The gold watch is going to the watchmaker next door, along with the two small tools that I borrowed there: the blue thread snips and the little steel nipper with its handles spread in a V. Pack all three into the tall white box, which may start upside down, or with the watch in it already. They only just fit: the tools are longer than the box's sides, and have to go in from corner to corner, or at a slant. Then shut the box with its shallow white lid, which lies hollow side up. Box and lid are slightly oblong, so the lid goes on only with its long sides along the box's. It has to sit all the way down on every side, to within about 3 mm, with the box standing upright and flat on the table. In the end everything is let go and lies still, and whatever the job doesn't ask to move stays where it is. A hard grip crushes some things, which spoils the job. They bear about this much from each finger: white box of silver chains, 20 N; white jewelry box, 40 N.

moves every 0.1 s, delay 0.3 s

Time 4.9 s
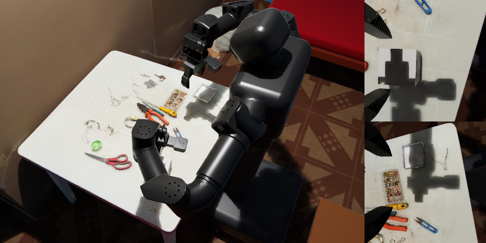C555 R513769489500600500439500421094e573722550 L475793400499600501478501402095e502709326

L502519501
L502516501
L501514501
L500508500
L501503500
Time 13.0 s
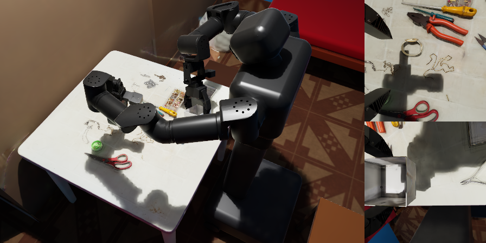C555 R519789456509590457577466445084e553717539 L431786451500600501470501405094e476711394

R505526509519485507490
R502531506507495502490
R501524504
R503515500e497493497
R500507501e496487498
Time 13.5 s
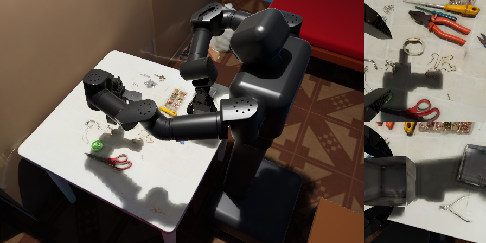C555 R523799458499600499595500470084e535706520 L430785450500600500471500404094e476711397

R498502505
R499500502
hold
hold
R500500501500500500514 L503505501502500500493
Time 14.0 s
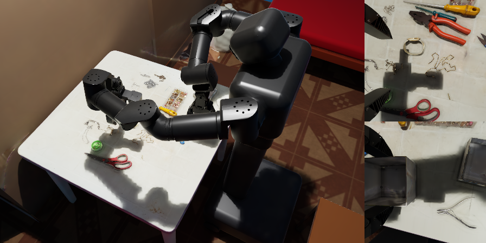C555 R523804458500600499595500470084e534706519 L430785450500600500471500404094e476711396

R500500501500500500511 L505510503503500499493
R500500501500500500509 L511521504505500498486
R500500501500501500505e498492499 L515527506507500497486
R500495501e498487499 L516530504506500497486
R500489501 L515529504506500498486
R503478502 L512526504504500498486
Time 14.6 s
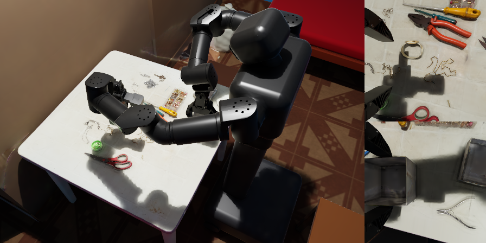C555 R523804458500600499595500470094e534705519 L432790452501600506471506404084e476713393

R504468504 L508525502502500498486
R520485520 L505521504501500499486
R537505534500499501500 L504521501499500500486
R551517541e530506541 L503518502499500500486
R551518539e533507539 L503517501500501499486
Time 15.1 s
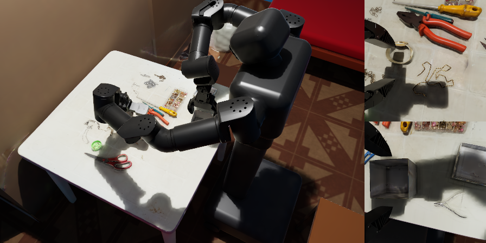C555 R526795461500600499595500469094e536699522 L437803454503599514472515405062e477720389

R539513530500499499500 L502510500500501499486
R529509519 L501504499499500500486
R514504508 L501501500500500500486
R507502502 L502501500500500499488
L501502499500500499492
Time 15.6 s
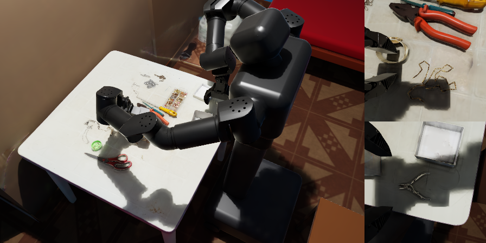C555 R545802478499600500596501471094e549701539 L438809455503599514472514405040e478722392

hold
hold
hold
hold
hold
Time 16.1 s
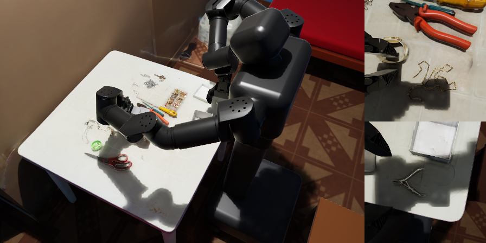C555 R548802480500600500596500471094e551702541 L438809455504599514472514405027e478722393

hold
L500500500500500500473
L500500500500500500473
L500499500500500500483
L500500500500500500495
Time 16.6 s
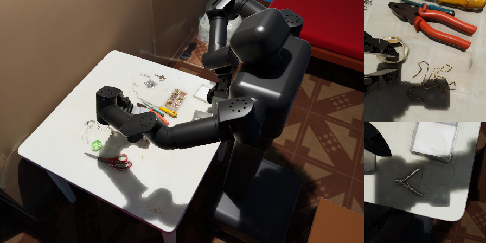C555 R548803480500600500596500471094e551702541 L438810455504599514472514405022e478722393

hold
hold
L503492500
L505484500
L527480500498500501496
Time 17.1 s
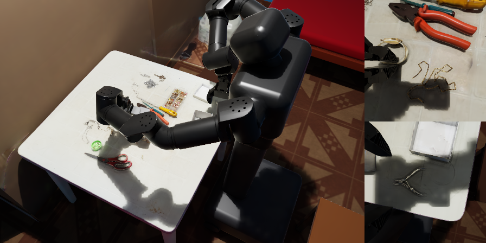C555 R548803480500600499596500471094e551702541 L438809455504599514472514405005e479722392

L549480500497500501496
L567483502497502500496
L568483502497502501496
L568483502497502501496
L567484500496502501496
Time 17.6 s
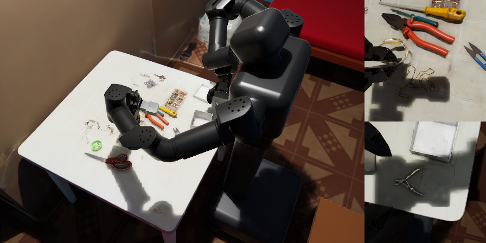C555 R548803480500600499596500471094e551702541 L447802454502599510473510404004e479724380

L567484500496502501496
L567485500497502501496
L567487500496501500496
L569489500496501500496
L569493500496502500496e500505521
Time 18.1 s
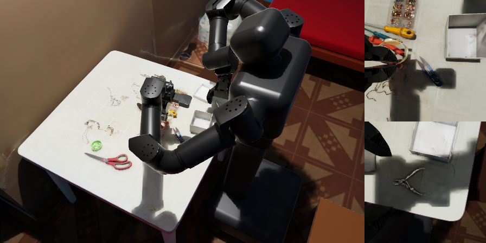C555 R548803480500600499596500471094e551702541 L483793454499600501472501404004e483730370

L568496498496502500496e497501528
L548497498497502502496
L534499499498502501496
L516500499e495492513
L505499499e496493505
